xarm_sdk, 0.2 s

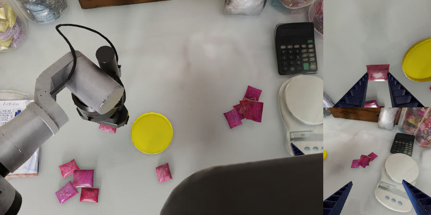R 240 -318 155, 78 21 -58, 26 -97 0, 103. L 366 155 37, 0 -1 -100, -37 -93 1, 40. Camera 132 44 919, 28 -4 -96, -13 -99 0
right.set_servo_cartesian([240.3, -317.6, 155.2, 179.7, -54.2, 15.5])
right.set_gripper_position(850)
left.set_servo_cartesian([365.7, 154.7, 37.2, 179.7, 0.0, -21.6])
left.set_gripper_position(329)

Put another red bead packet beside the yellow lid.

left.set_servo_cartesian([372.3, 151.2, 18.2, 180.0, -0.2, -21.0])
left.set_gripper_position(0)
